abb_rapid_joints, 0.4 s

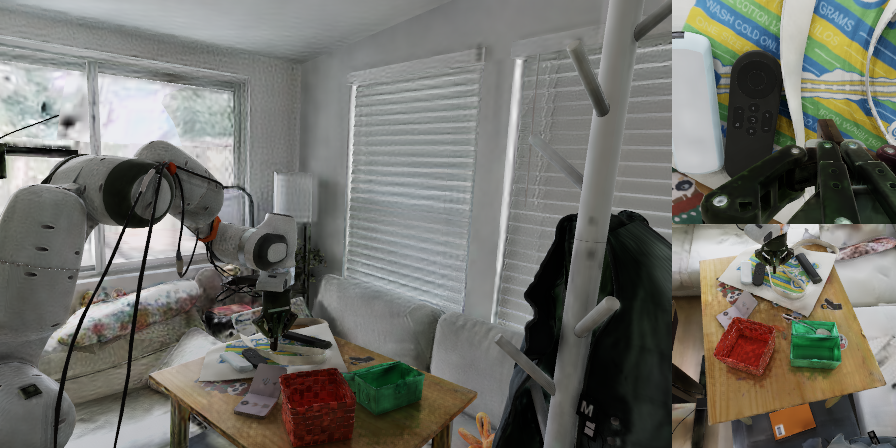R joints 17 15 4 -110 0 124 110, 568 221 37, -3 2 -100, 100 1 -3, 1. Camera -9 -703 519, 63 76 -14, 77 -63 4
MoveAbsJ [16.9,15.2,4.2,-109.5,0.5,123.6,110.5], vmax, fine, tool0;
g_MoveTo 0.6;

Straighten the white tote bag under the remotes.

MoveAbsJ [17.3,13.7,4.0,-113.6,-1.5,127.2,110.5], vmax, fine, tool0;
g_MoveTo 0.3;
